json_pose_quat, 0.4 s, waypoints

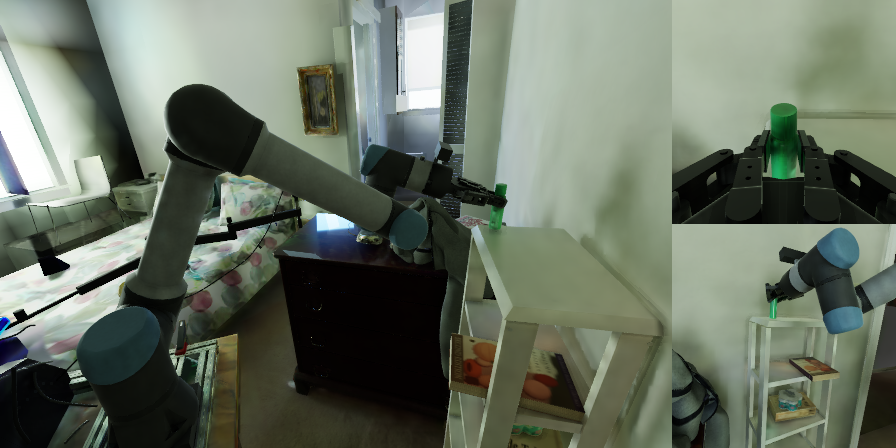R 767 29 329, 81 -47 -34, -50 -86 0, 24. Camera 272 -501 562, 22 90 -37, 96 -27 -9
{"arm": {"position": [0.767, 0.029, 0.329], "rotation": [0.149, 0.791, -0.215, 0.553], "gripper": 0.024}}

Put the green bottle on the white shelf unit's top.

{"arm": {"position": [0.770, 0.028, 0.325], "rotation": [0.153, 0.789, -0.220, 0.553], "gripper": 0.000}}
